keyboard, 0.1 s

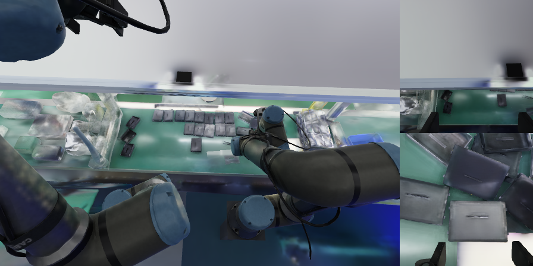R 329 969 533, 13 96 24, 99 -15 6, 74. L -208 282 406, 1 87 50, 100 2 -5, 88. Camera 1023, 1 87 49, 100 -1 0

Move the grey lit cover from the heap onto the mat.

R> f2 w1 i1 x1
